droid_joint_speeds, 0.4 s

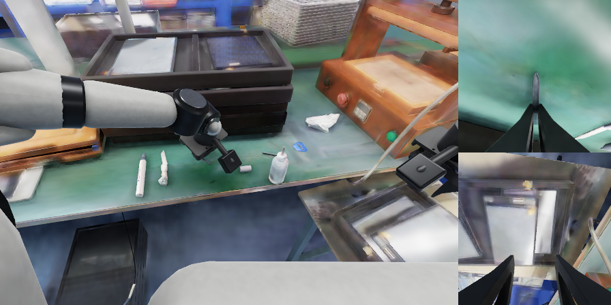R joints -88 101 -90 -131 -12 -2 -71, 313 -306 116, 3 -9 -100, 91 42 -1, 38. L joints -72 45 -86 -109 -33 23 -70, 488 140 13, 24 25 -94, -73 68 -1, 4. Torso joints 475. Base. Camera 63 60 455, 70 0 -72, 0 -100 0

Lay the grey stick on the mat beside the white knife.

[0.00, 0.00, 0.00, 0.00, 0.00, 0.00, 0.00, 0.57, -0.10, 0.03, 0.00, -0.14, 0.06, 0.00, -0.09, 1.00, 0.000, 0.000, 0.000, 0.000]
